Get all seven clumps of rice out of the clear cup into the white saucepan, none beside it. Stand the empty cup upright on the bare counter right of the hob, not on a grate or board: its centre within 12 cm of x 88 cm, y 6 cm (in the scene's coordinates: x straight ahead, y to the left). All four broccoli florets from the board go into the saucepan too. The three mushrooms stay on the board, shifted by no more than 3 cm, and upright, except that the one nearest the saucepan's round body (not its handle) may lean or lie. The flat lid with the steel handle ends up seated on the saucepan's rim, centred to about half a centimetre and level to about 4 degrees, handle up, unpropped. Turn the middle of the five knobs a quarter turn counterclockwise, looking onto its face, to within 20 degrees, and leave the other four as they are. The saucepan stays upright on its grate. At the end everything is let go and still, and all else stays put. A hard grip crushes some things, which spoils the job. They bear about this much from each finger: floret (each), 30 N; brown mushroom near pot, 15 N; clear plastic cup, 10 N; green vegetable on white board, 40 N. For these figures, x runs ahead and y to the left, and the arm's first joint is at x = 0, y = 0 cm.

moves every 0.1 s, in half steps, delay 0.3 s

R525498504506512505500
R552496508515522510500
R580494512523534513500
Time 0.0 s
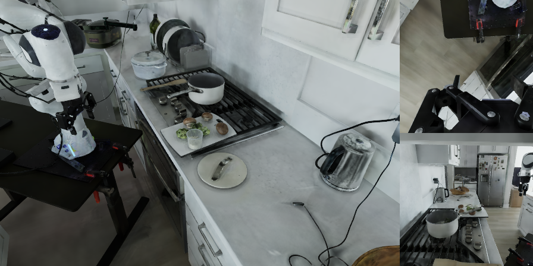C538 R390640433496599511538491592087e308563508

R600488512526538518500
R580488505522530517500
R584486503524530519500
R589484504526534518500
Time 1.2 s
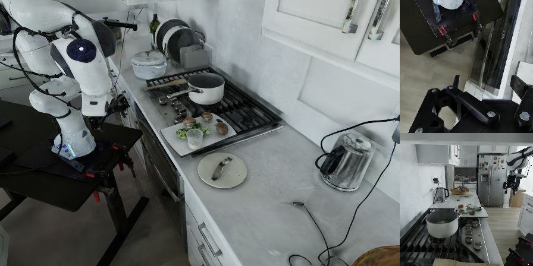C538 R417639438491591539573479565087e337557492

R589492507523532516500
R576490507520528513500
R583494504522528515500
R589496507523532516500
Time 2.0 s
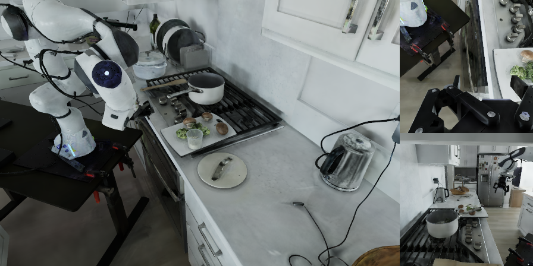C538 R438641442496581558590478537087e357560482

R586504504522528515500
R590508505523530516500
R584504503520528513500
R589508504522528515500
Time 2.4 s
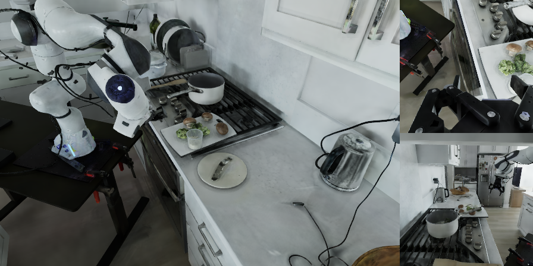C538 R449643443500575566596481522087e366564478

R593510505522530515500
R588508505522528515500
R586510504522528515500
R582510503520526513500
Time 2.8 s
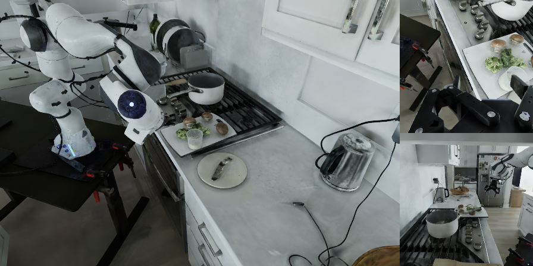C538 R461646445506568573599486506087e374568474

R576508501519524512500
R567506499515520510500
R551500497511516506500
R547496496509514505500
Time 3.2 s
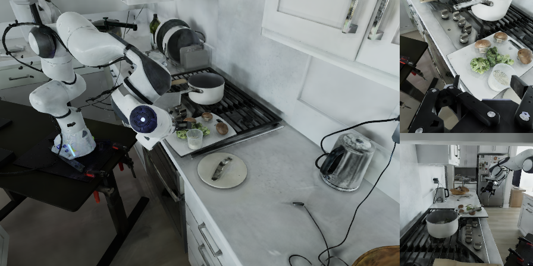C538 R472649447512562578599492492087e380573471

R542494495508514503500
R542494495508514503500
R541496494506512505500
R539498495506512505500
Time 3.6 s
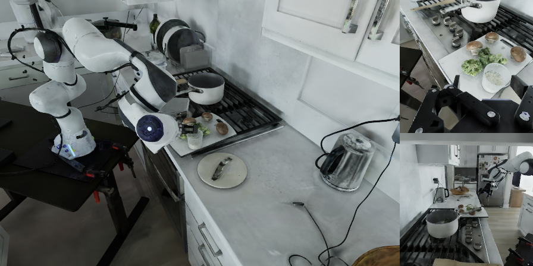C538 R478651448515558580599496485087e383576470

R539498495505512504500
R539498495506512502500
R535496494504510501500
R528494494504508501500
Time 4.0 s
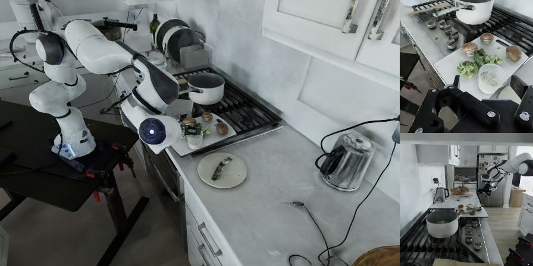C538 R481651448517556581598499481087e385577469

R523492493503506500500
R521492493
R519490492
R519490492
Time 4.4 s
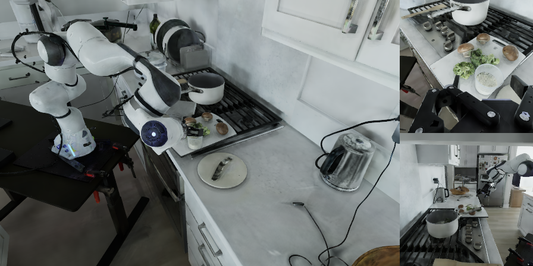C538 R483652448518555581598500478087e386578468

R515492494
R511496496
R506500499
hold
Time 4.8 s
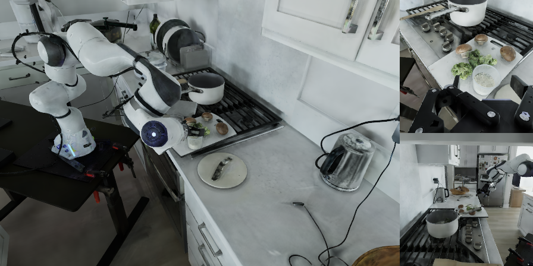C538 R485651448520555581597500477087e386579468

hold
hold
hold
hold
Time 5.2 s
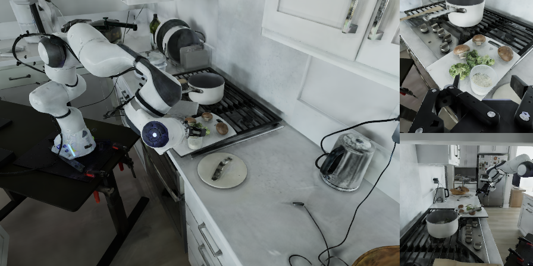C538 R486651447520554581597500476087e386580467

R508522509507490501500
R516544518514480498500
R523568529520472498500
R525584533524468496500
R517566521518474496500
R511558519514478496500
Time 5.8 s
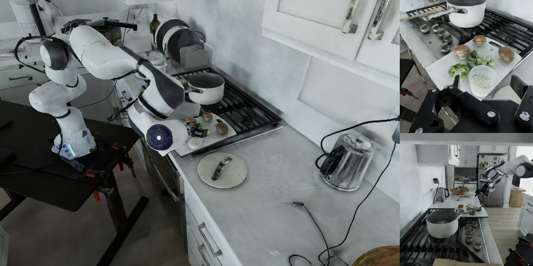C538 R487654449518552584598501479087e389583466

R505544517511484496500
R499530517507486495500
R498526519505490497500
R494522518502492497500
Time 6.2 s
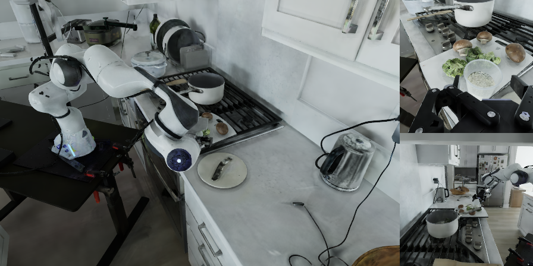C538 R491667454509544589599502489087e396594461

R494520518502492497500
R492520517501494496500
R492520517500494497500
R493520515
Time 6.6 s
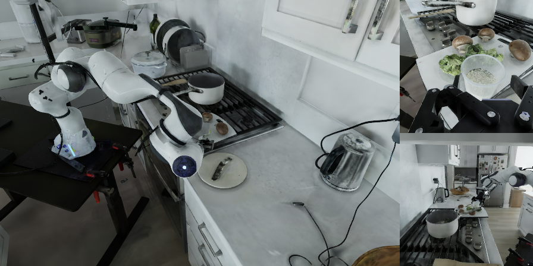C538 R492670456507543590600502492087e398598460

R495520516
R495522516
R493520515
R493516512
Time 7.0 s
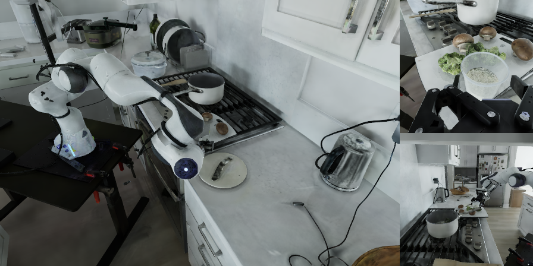C538 R492673457506542591600502493087e399599460

R491512511
R490508510
R491506508
R491506508
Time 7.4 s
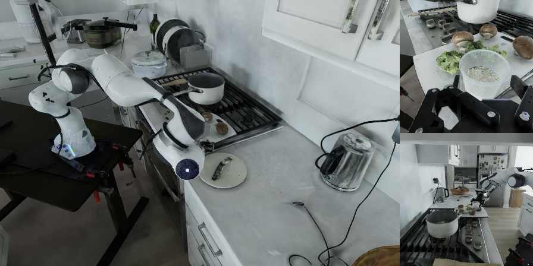C538 R492675458505542591600502493087e400599460

R491506508
R491506508
R492502507
R492498504
R493496499
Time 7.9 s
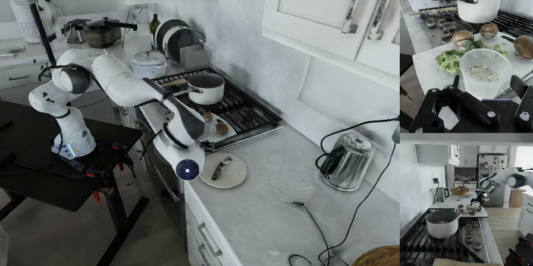C538 R492675459505542591600501494087e400599461

R494494498
R494494498
R496498499
hold
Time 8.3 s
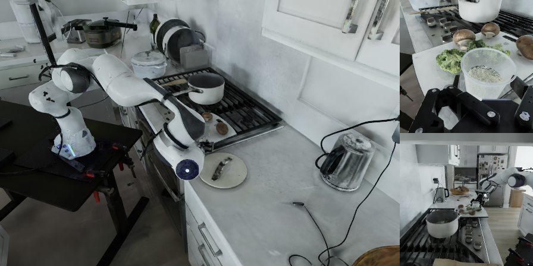C538 R491676460505542591600500494087e400599461

hold
R500504500
hold
hold
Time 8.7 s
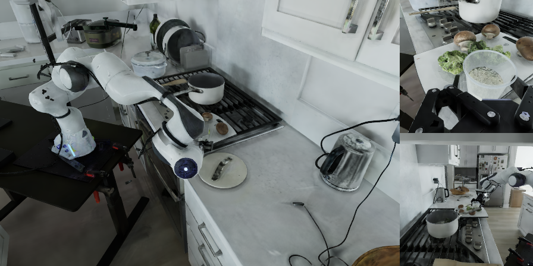C538 R491675459505542590600500494087e399598462

hold
R501502498500500500474
R501502498500500500474
R501502498500500500476
R501502498500500500485
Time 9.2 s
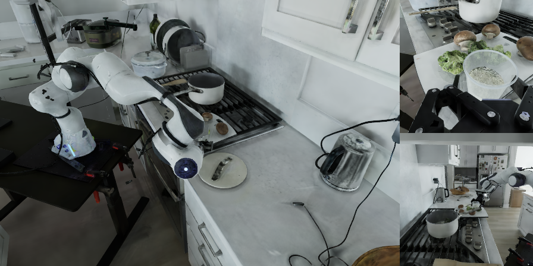C538 R491675460505542590600500494086e399598462

R501502498500500500494
hold
hold
hold
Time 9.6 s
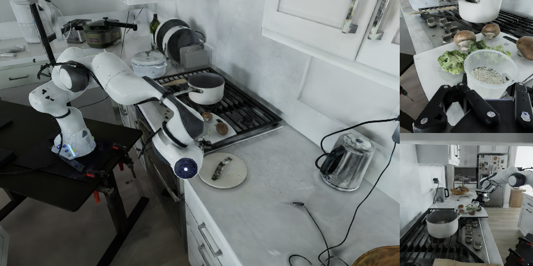C538 R491675459505542590600500494061e399598462

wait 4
R501490498
R501480498
R499460502
R495440503497500500500
R485410516492500501500
R473386527485500503500
R468374551479498504500
R463370570475496506500
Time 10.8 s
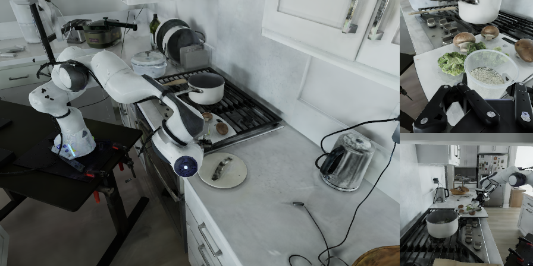C538 R491673459506543590600499494061e398596463

R472394587475494503500
R480418596475494503500
R485442593479494504500
R493460593480492502500
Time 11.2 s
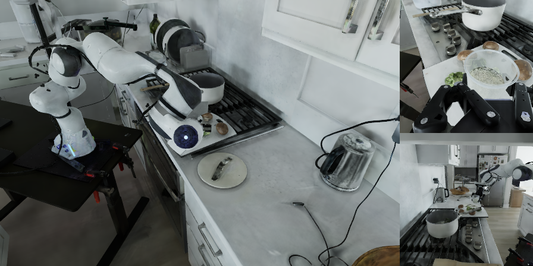C538 R490656464503552585600498497061e393585469

R498470593480490502500
R501474595480488502500
R504474598480488502500
R506472599479488501500
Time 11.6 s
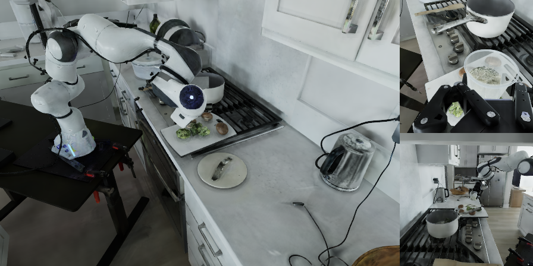C538 R490647477499563578600497504061e388576478

R507470597479488501500
R510470597480488500500
R511472595478488498500
R515474594478486498500
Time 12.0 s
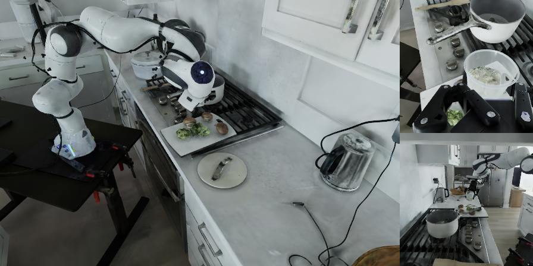C538 R493644491493571570599498512061e387574485

R519476592477486497500
R522478591477486497500
R525478591477486497500
R526482589477486497500
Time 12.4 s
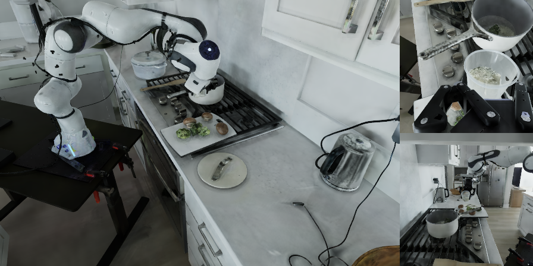C538 R495642506489578561598497521061e387572491

R531486590475486496500
R535494591477486494500
R538500591477486494500
R541504591477484494500
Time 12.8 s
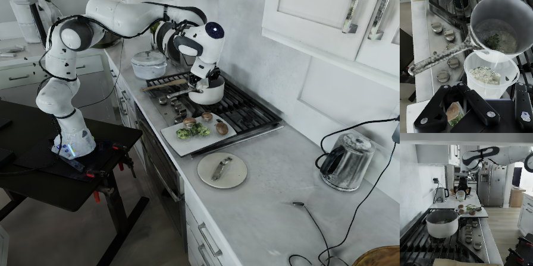C538 R498639520486585550595497530061e388572496

R542504589475484493500
R543504587476486491500
R541504581478488493500
R537502570482490494500
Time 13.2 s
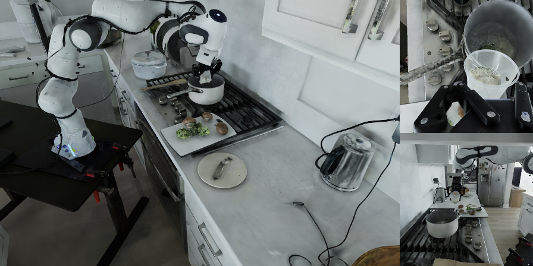C538 R501639534486591538592498540061e391574503

R534502557485492496500
R528502542488494499500
R522500533490496500500
R515500527492498501500
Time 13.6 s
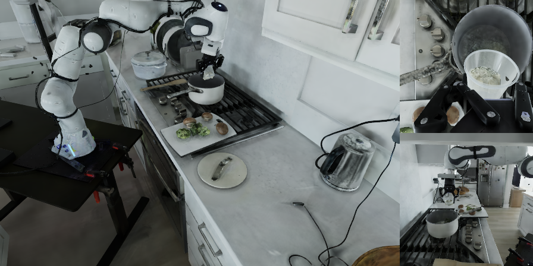C538 R506640547488596526588498548061e395579509

R509498525493498502500
R504496524495498503500
R503496522495498503500
R501498521495498503500
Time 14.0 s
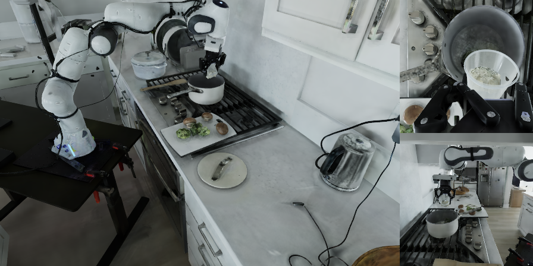C538 R509641551490597522586497551061e398583512

R501498521493498505500
R499498517493500505500
R499498512496502505500
R498498506
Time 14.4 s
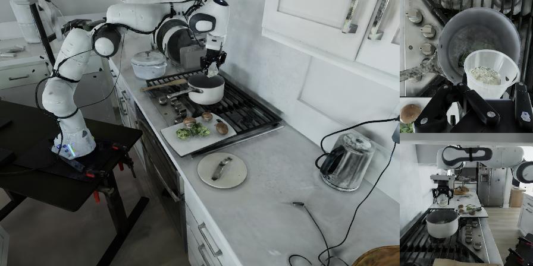C538 R510641554491598519585498553061e400585514

R495498503
R493496502
R493496502
R496498502
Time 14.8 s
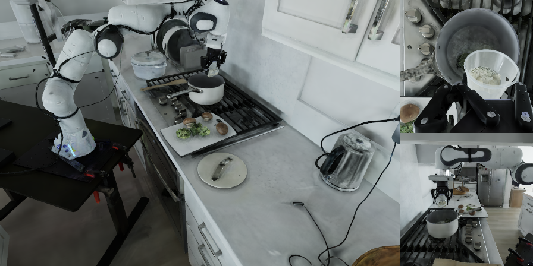C538 R511641555491598518585498553061e401587515

hold
hold
hold
hold
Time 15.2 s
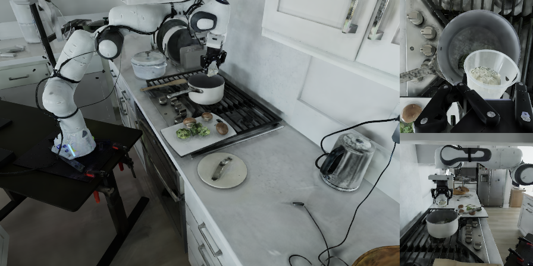C538 R510640555489598518585500552061e401587515

hold
hold
hold
hold
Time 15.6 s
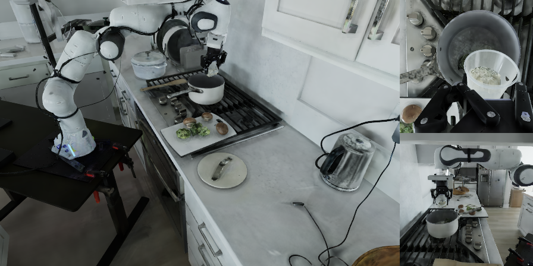C538 R510641555489598517585500552061e402588515

hold
R496510505488498493500
R497522508476500486500
R496534515466500478500
R491540521460500473500
R486538514458500472500
